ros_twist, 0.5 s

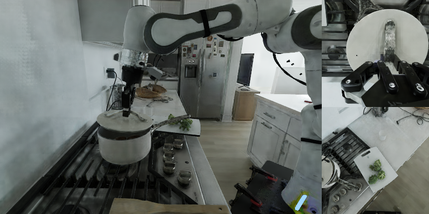R 536 444 220, 10 13 -99, -71 71 2, 22. Camera 51 754 421, 67 -68 -30, -70 -71 2

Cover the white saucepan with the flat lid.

twist: {linear: {x: 0.000, y: -0.002, z: -0.002}, angular: {x: 0.00, y: -0.01, z: 0.01}}
gripper: {position: 0.000}
